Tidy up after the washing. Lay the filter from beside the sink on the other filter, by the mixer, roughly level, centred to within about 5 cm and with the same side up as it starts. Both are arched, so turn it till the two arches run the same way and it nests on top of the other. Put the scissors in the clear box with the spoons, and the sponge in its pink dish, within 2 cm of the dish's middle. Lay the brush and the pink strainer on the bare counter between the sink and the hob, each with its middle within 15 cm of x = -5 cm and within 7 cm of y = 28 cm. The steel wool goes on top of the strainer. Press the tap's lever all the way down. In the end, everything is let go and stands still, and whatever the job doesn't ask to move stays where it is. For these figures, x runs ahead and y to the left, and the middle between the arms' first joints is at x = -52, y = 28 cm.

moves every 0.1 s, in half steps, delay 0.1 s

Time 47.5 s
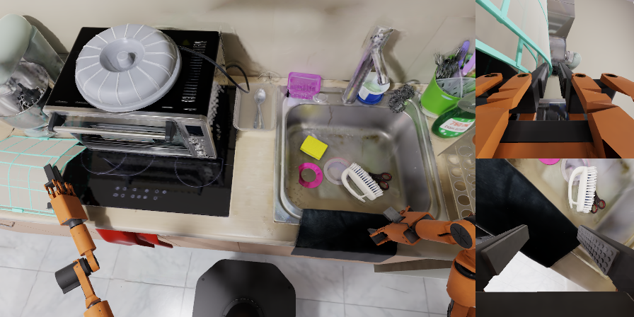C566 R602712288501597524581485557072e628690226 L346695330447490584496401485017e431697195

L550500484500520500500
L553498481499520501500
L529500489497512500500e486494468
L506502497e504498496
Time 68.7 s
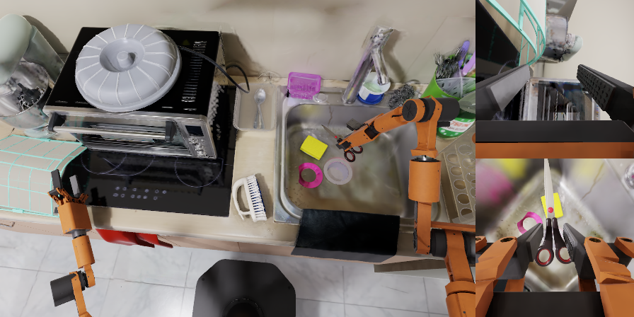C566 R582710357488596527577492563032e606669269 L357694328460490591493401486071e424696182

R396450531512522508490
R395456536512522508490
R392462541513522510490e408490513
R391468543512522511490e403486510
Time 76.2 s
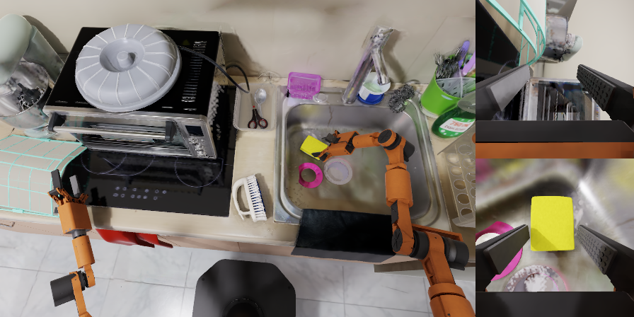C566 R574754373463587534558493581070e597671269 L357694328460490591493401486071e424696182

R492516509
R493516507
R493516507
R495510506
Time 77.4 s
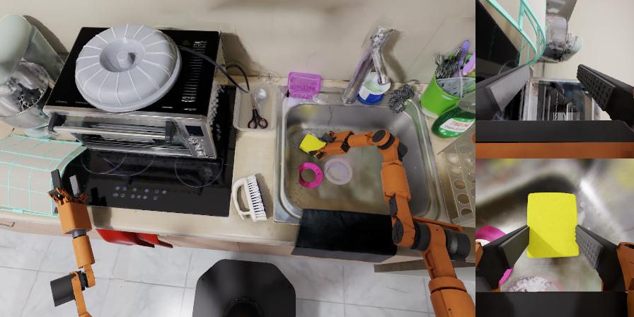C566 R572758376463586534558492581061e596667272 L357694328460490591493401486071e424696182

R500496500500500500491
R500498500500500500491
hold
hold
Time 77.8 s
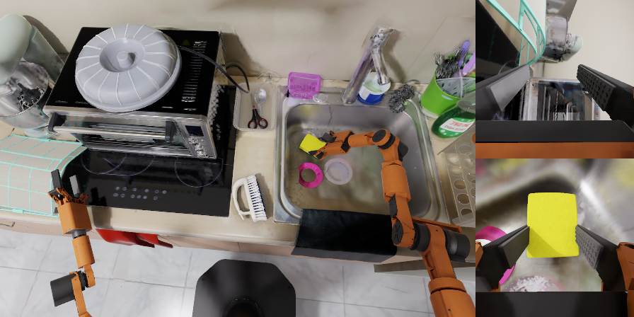C566 R572757376463586534558492581061e596668271 L357694328460490591493401486071e424696182

hold
R497468500503506503490
R494436500504510504490
R494418500509512503490
R492408500510514504490
R489408503513522507490
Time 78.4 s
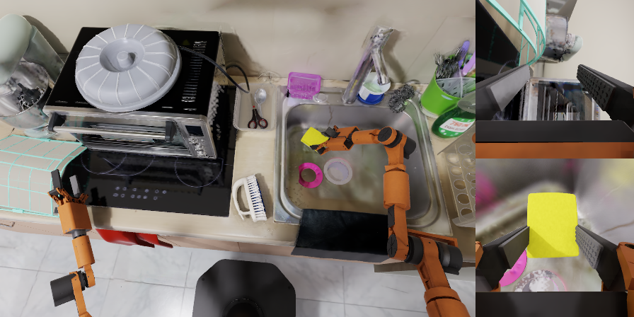C566 R571743376464584541565491576060e595676265 L357694328460490591493401486071e424696182

R486410509516530509490
R485418513519532509490
R483432515520534511490
R485440516520534511490
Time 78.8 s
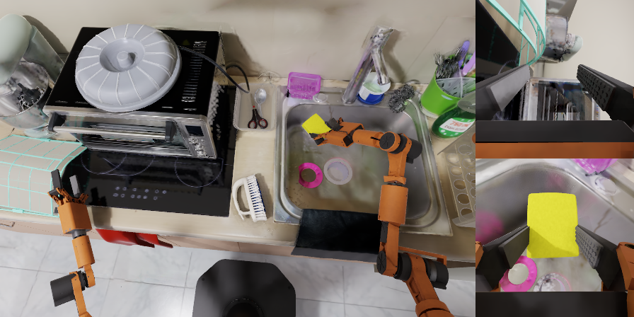C566 R568724378470575559581488557060e590684256 L357694328460490591493401486071e424696182

R486444517520534511490
R484446523520534511490
R484448529519534509490
R483452539519534509490
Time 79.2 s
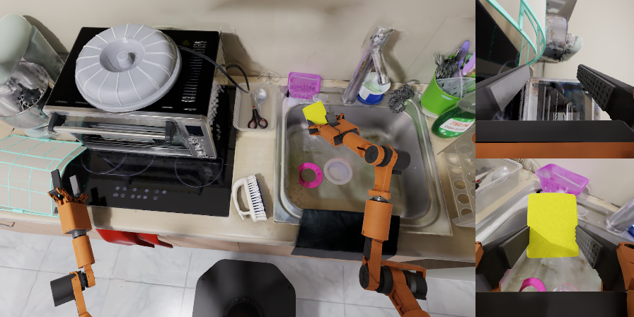C566 R565712383483563576594488531060e579688249 L357694328460490591493401486071e424696182

R483454547520534511490
R481458564520534511490
R478462581520534511490e452464534
R480470591519530507490e465450552
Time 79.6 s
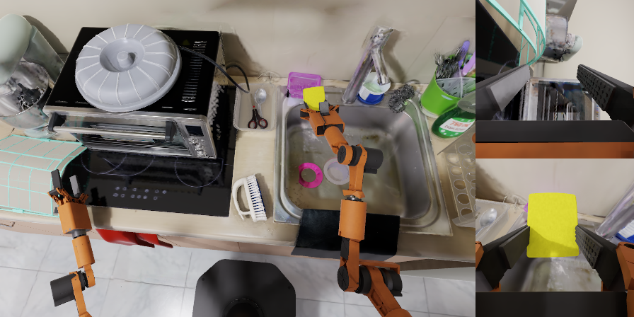C566 R562703395500550587600495503060e566685251 L357694328460490591493401486071e424696182

R482470598517528505490
R487484584509516503490
R492486572504504498490
R500490538e518468536
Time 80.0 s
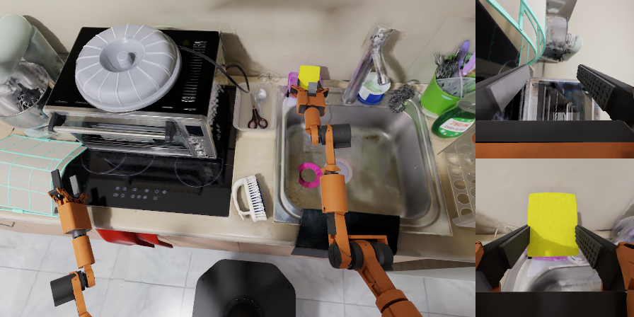C566 R558699414513542590599500486060e559673262 L357694328460490591493401486071e424696182

R502492510e513496510
hold
hold
hold
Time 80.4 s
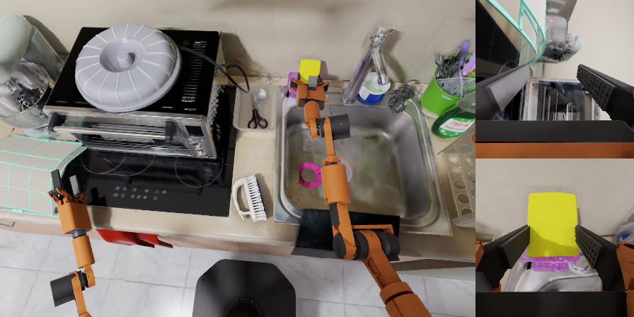C566 R559698417514541590599500485060e562669267 L357694328460490591493401486071e424696182

R499518516
R499534530496500499490
R501538523
R500532514
R500530506
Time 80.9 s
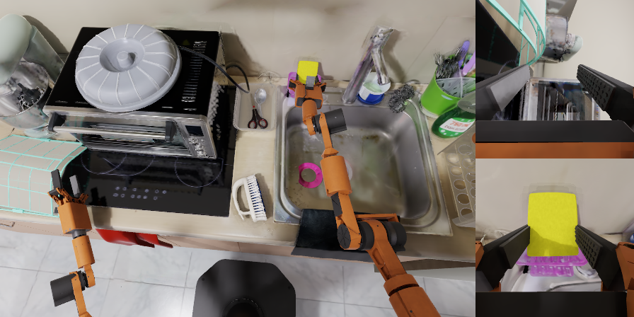C566 R558705421514543589599500485060e563664272 L357694328460490591493401486071e424696182

R501530501
R500526500
R500520497
R500510497
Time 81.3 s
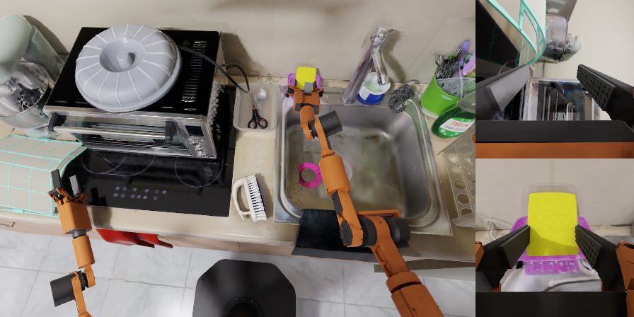C566 R558712421514543589599499485060e564662273 L357694328460490591493401486071e424696182

hold
hold
hold
R501500501499500501514
R500500500499500501513
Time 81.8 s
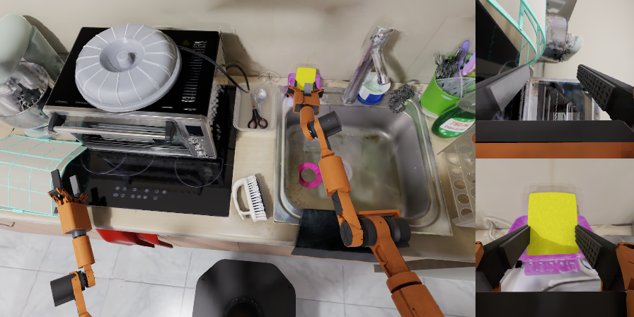C566 R558712421514543589599499485061e565662273 L357694328460490591493401486071e424696182

R500498500500500500510
hold
hold
hold
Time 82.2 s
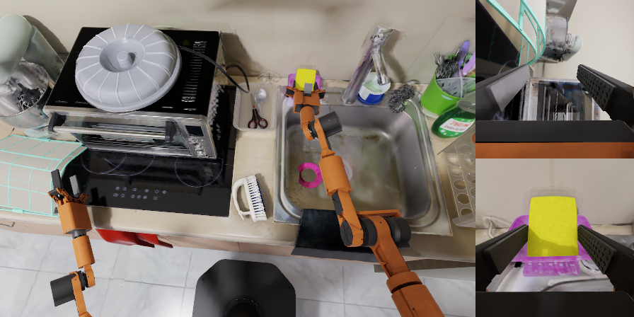C566 R558712421514543589599499485070e564663273 L357694328460490591493401486071e424696182

R499490483
R500482465
R497464442
R493454422
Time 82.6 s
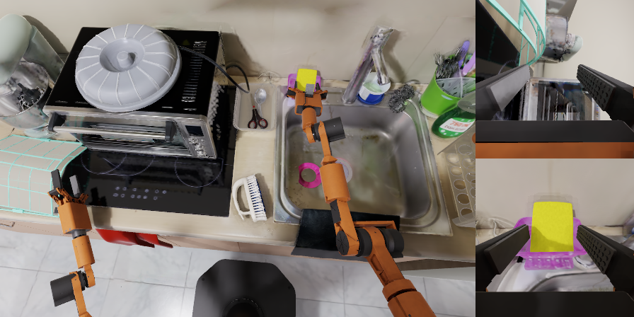C566 R559708416514543589599497486070e563669267 L357694328460490591493401486071e424696182

R507414440503504503500
R519400457501506501500e509520484
R523386470503506500500e523506505
R528382477504508498500
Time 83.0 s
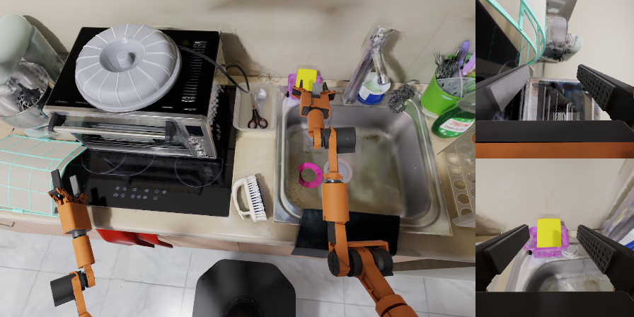C566 R561690404516542589598499483070e560677259 L357694328460490591493401486071e424696182

R529384478506508500500
R528382477506506500500e518480528
R526382478504508498500e528474537
R529382478504508498500
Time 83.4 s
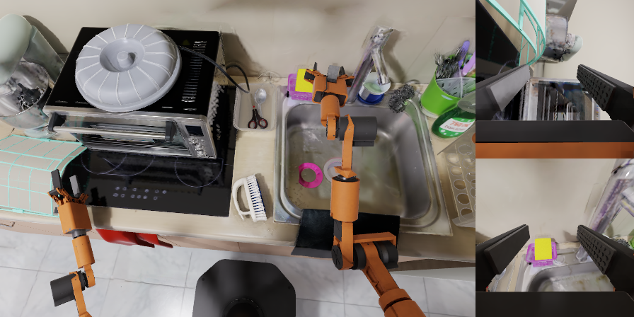C566 R567664399521539589597499477070e562674263 L357694328460490591493401486071e424696182

R529382478503506500500
R528382479503506500500
R535388489504508498500e524448547
R542396502504508498500e535444550
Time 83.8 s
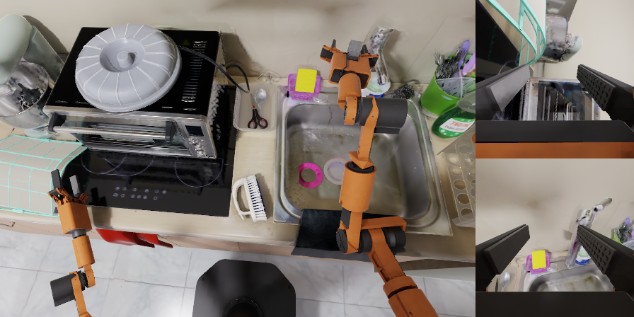C566 R573639395527537589596499472070e564665271 L357694328460490591493401486071e424696182

R553436534504506498500
R561478560
R550510552
R535524541
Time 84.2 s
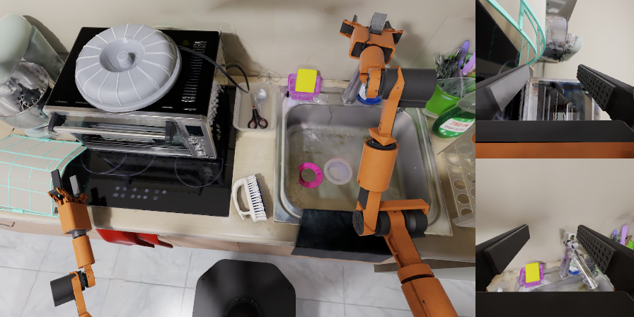C566 R584629403530535589595499468070e571656279 L357694328460490591493401486071e424696182

R518516522
R504504504
hold
hold
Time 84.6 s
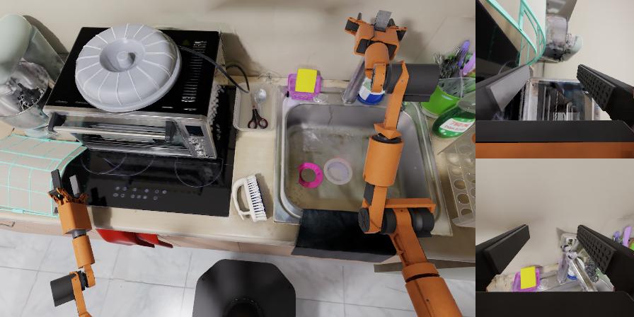C566 R588632407530535589595498468070e574656279 L357694328460490591493401486071e424696182

hold
R499510499
R499518499
R496520499
R494520497
R493522496
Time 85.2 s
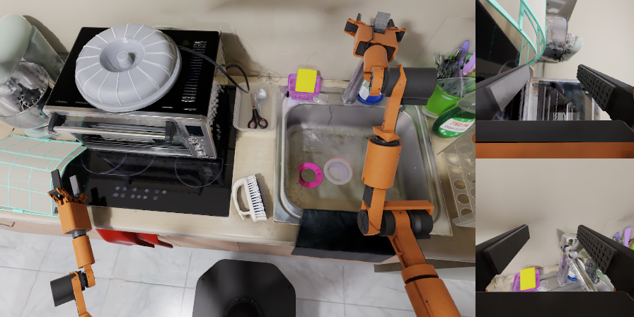C566 R587632407530533589595498469071e573658278 L357694328460490591493401486071e424696182

R493522496
R493526496
R493526496
R496526496
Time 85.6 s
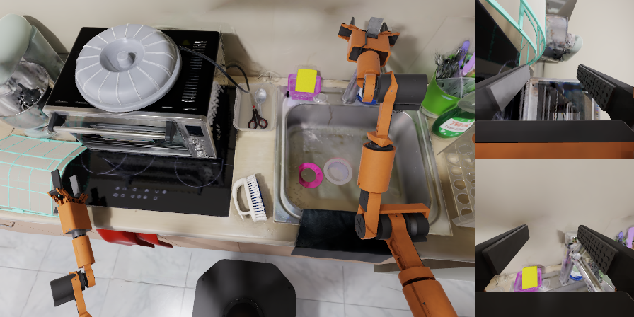C566 R584634406529532590595497470071e572660277 L357694328460490591493401486071e424696182

R496528496
R498522496
R501516496500504506500
R503516497499504507500
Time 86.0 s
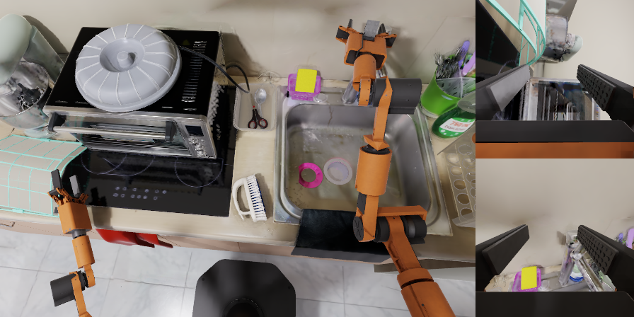C566 R583635406530530591595496470071e572661276 L357694328460490591493401486071e424696182

R501516499497504509500
R500516497499504507500
R501516496499502507500
R503516497499502507500
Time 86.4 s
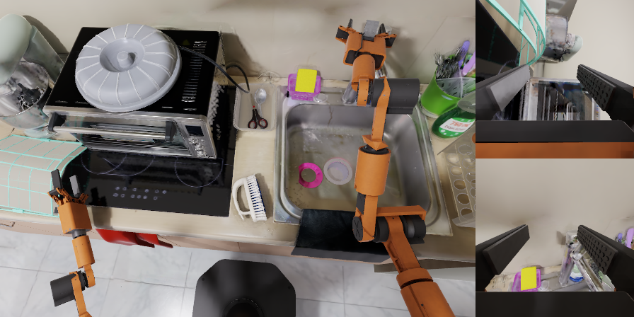C566 R583635406530530591595496470071e572661276 L357694328460490591493401486071e424696182

R503516497499504507500
R503516497499504507500
R500516497499502507500
R500516497497502509500
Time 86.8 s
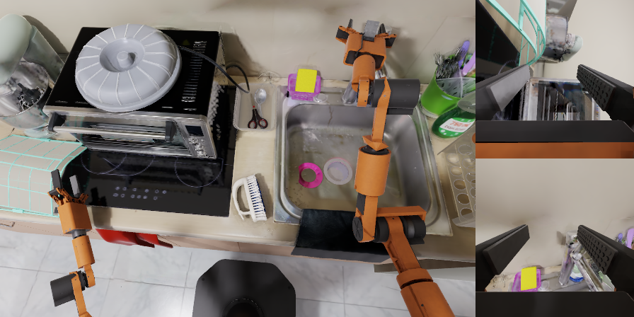C566 R583635406530529591595496470071e572662276 L357694328460490591493401486071e424696182

R503516497497504506500
R503514497497504506500
R503516497499502507500
R503516497499502507500
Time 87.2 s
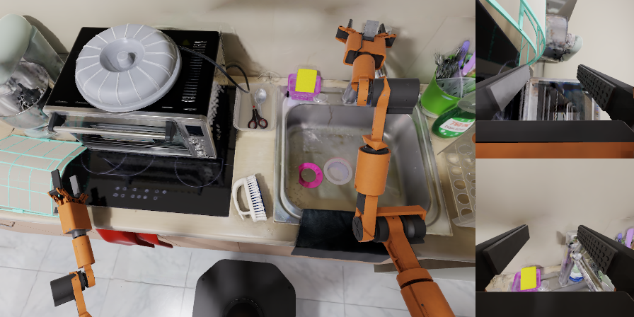C566 R583635406530530591595495470071e572661276 L357694328460490591493401486071e424696182

R503516497499504507500
R501516496499504507500
R500516497499502507500
R501516499497502509500
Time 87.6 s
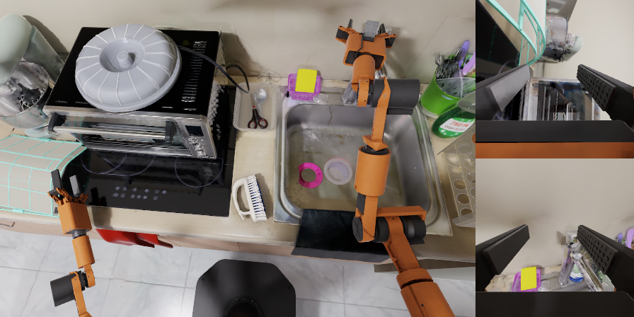C566 R583635406530530591595495470071e572661276 L357694328460490591493401486071e424696182

R503516497497504509500
R503516497497504506500
R503516497497502506500
R501514496499502507500
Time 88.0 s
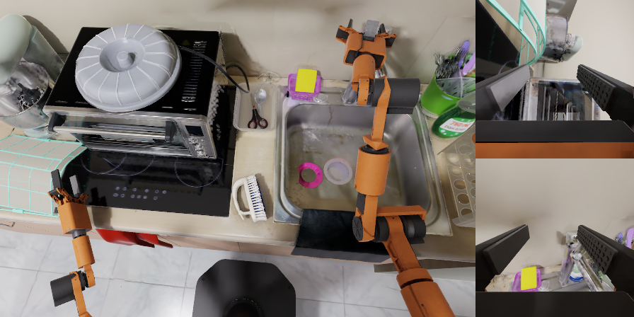C566 R583635406530530590595496470071e572661276 L357694328460490591493401486071e424696182

R500514497499502507500
R503516497499504507500
R503516497499504507500
R497488492499502507500
R491460483499502507500
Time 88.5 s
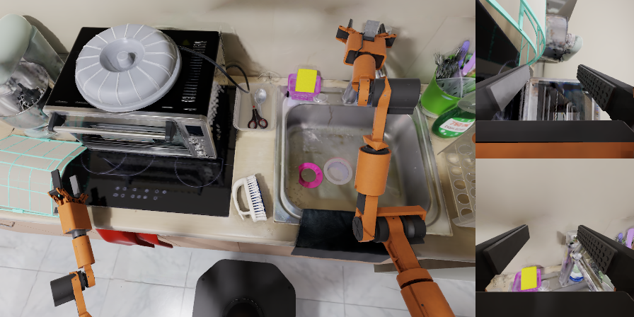C566 R583635406530531590595496470070e572661276 L357694328460490591493401486071e424696182

R500500500500500500500
R500500500
R501508499
R503510503
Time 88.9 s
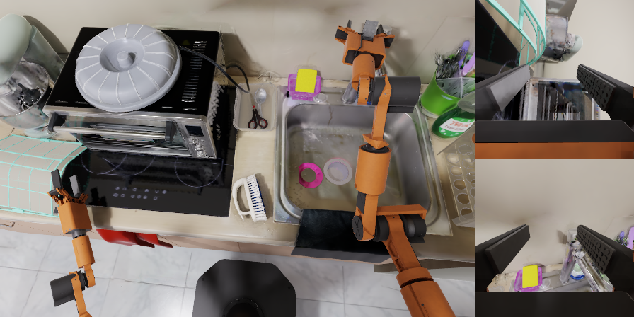C566 R582636406529532590595496470070e571661276 L357694328460490591493401486071e424696182

R501504501
R501504499
R501504499
R492484485
R484462471
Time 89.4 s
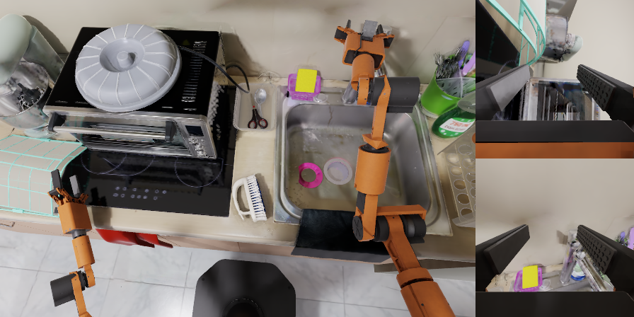C566 R582636406529532590595496470070e571661276 L357694328460490591493401486071e424696182

R459488447
R436524428499498501500
R444572463496496507500
R461602504496494513500
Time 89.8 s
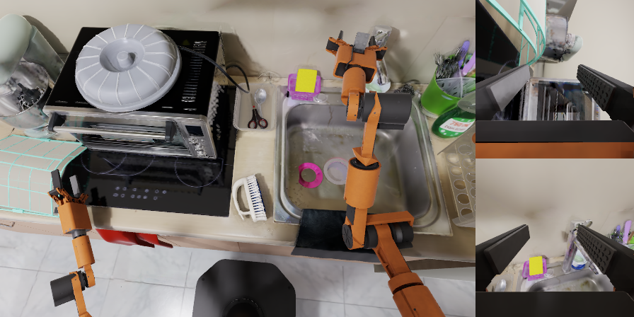C566 R574637395529533590595498470070e566665272 L357694328460490591493401486071e424696182

R472612523496494513500e525536477
R478612532495494511500e534528485
R480614533493492510500
R481610532493494513500
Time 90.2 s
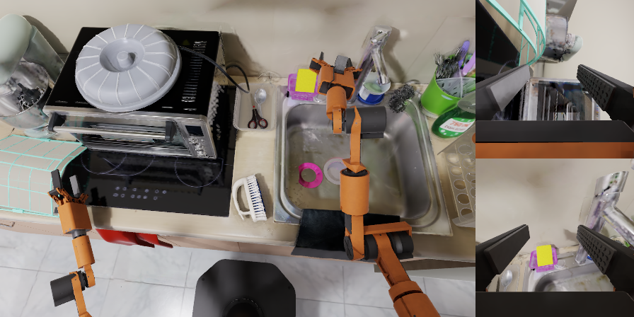C566 R567661400521539590596506475070e569673267 L357694328460490591493401486071e424696182

R481610532495494514500
R480608533496494513500
R486596536497496509500
R490586537497496506500e516492512
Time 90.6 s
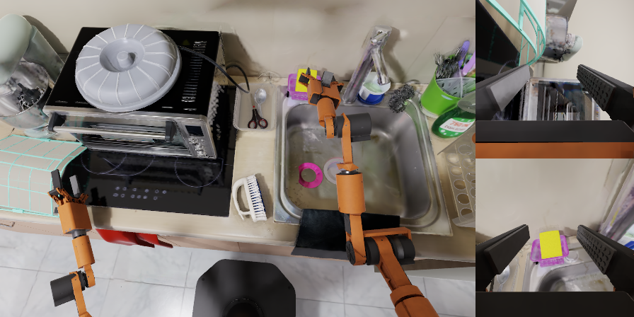C566 R563685408513544589597515479070e571675265 L357694328460490591493401486071e424696182

R495572537e515486517
R501558537
R500552535
R500550535
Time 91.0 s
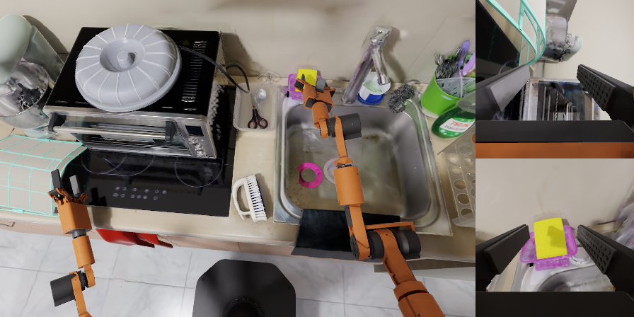C566 R562700415511545589596517479070e573672268 L357694328460490591493401486071e424696182

R501526520
R500502506
hold
hold
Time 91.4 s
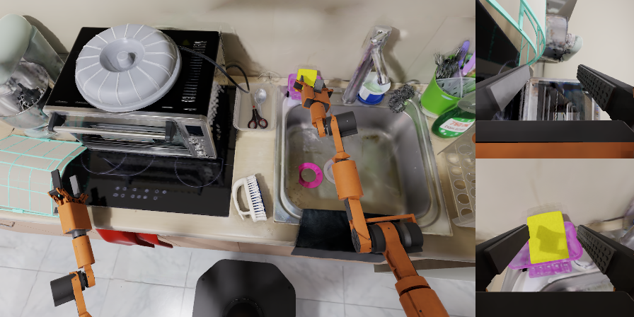C566 R563705419511545589596517479070e572669271 L357694328460490591493401486071e424696182

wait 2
R495506511
R489512523
R489512523
R489510520
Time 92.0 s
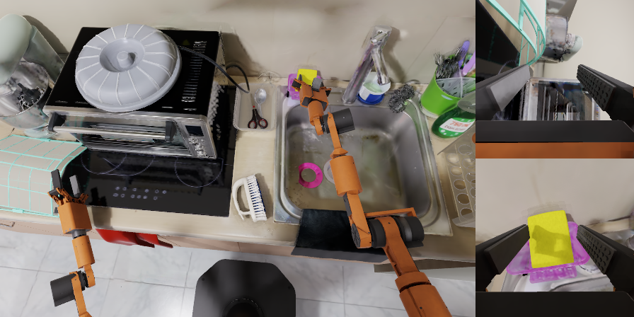C566 R561707422511545589596517479070e571665273 L357694328460490591493401486071e424696182

R489508512
R487506505
R492500503
R497498500
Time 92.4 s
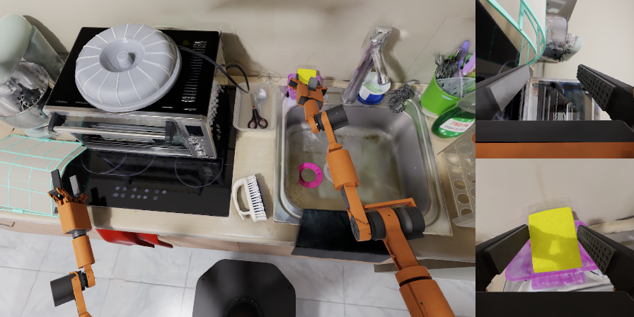C566 R559709424511545589596517479070e570660277 L357694328460490591493401486071e424696182

hold
hold
hold
hold
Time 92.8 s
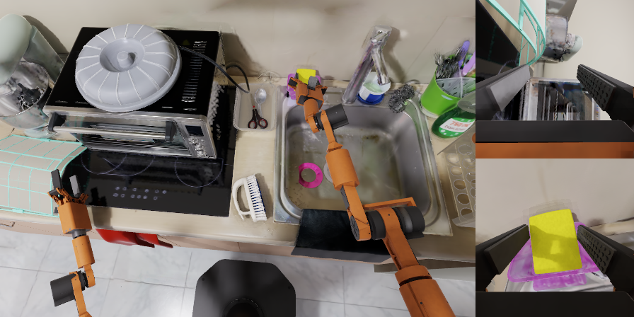C566 R559708424511544589596517479070e570660277 L357694328460490591493401486071e424696182

R501484493500500500473
R502466486500502500473
R503458453500510506480
R508456425500516511500
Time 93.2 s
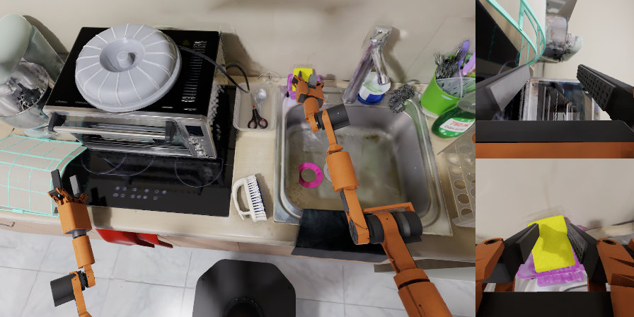C566 R559702421512544589596517478042e569664273 L357694328460490591493401486071e424696182

R510472411504532523500
R514492403505548530500
R512504412505550530500
R513520422504550531500e461510474
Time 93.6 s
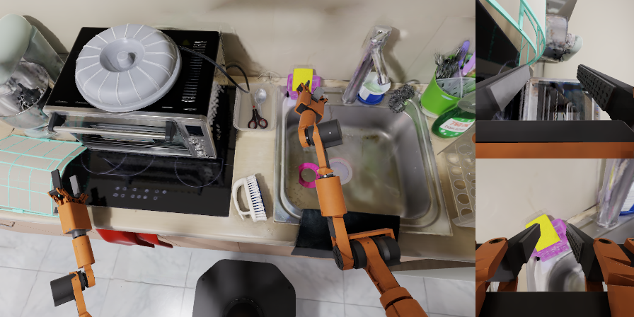C566 R562698402529545584581535453041e561675262 L357694328460490591493401486071e424696182

R512520426505550532500e474502487
R513518427504550531500
R512520426504550531500
R509518426505550532500
